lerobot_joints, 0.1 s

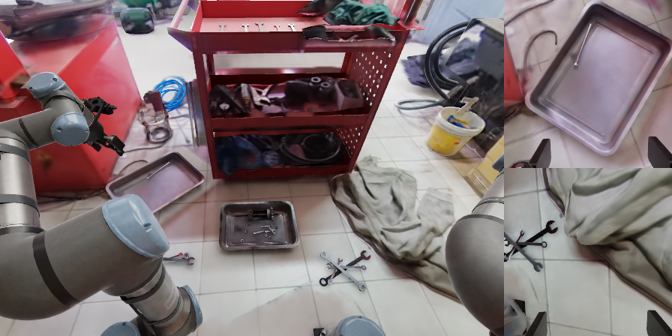R joints -143 -99 -87 -103 103 -56, 223 -717 271, 0 38 -93, 0 -93 -38, 88. L joints -56 -92 -89 -79 79 49, 562 456 348, 25 -5 -97, -28 -96 -2, 88. Camera -106 -15 959, 69 -3 -73, -3 -100 1
{"right_j1.pos": -143.1, "right_j2.pos": -98.6, "right_j3.pos": -86.9, "right_j4.pos": -102.7, "right_j5.pos": 103.3, "right_j6.pos": -55.5, "right_grip.pos": 100, "left_j1.pos": -56.3, "left_j2.pos": -91.8, "left_j3.pos": -88.7, "left_j4.pos": -78.8, "left_j5.pos": 79.3, "left_j6.pos": 48.7, "left_grip.pos": 100}

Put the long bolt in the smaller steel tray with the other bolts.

{"right_j1.pos": -143.1, "right_j2.pos": -98.5, "right_j3.pos": -86.9, "right_j4.pos": -102.7, "right_j5.pos": 103.3, "right_j6.pos": -55.5, "right_grip.pos": 100, "left_j1.pos": -61.3, "left_j2.pos": -107.6, "left_j3.pos": -79.9, "left_j4.pos": -75.9, "left_j5.pos": 83.3, "left_j6.pos": 51.7, "left_grip.pos": 100}
